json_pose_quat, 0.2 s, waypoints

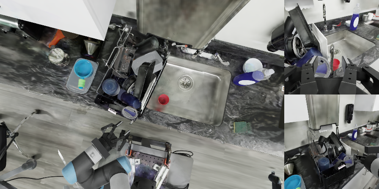R 357 191 272, 75 -53 -40, -58 -82 0, 46. Camera 455 127 1048, 11 2 -99, 25 -97 0
{"arm": {"position": [0.357, 0.191, 0.272], "rotation": [0.163, 0.798, -0.255, 0.521], "gripper": 0.046}}

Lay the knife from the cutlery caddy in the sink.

{"arm": {"position": [0.379, 0.172, 0.260], "rotation": [0.166, 0.801, -0.253, 0.517], "gripper": 0.036}}
